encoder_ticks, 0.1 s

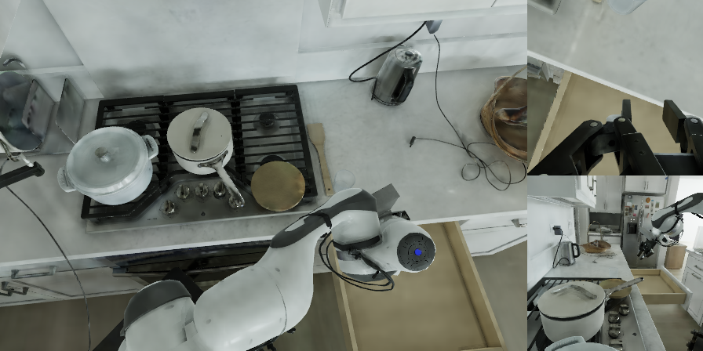R joints -8 6 -13 -113 31 136 72, 638 -178 149, 44 21 -87, 85 -42 33, 34. Camera 195 -135 1050, 35 29 -89, 64 -77 0
1955,2111,1899,760,2397,3590,2863,34

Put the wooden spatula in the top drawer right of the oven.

1988,2154,1912,799,2342,3574,2980,34
